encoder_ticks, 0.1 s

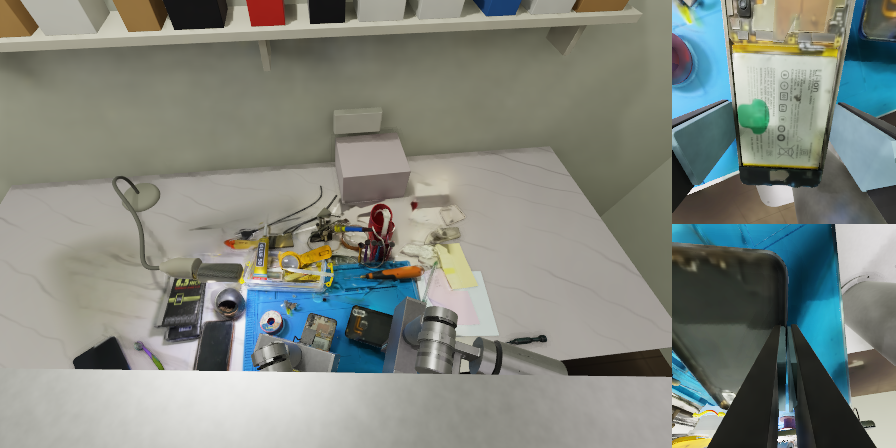R joints 113 -91 17 83 21 -82 -2, 261 -126 49, 6 15 -99, -96 27 -2, 1. L joints -79 -106 162 -88 23 87 -55, 241 57 62, 20 -14 -97, -26 -96 8, 72. Torso joints 69. Base. Camera 78 1 830, 57 0 -82, 1 -100 1
3329,1012,2241,2997,2281,1113,2024,1,1146,846,3893,1050,2313,3041,1428,72,69,0,0,2048

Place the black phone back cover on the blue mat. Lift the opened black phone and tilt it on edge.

3340,1024,2208,3015,2323,1111,1932,0,1146,870,3878,1027,2295,2974,1591,61,69,0,0,2048
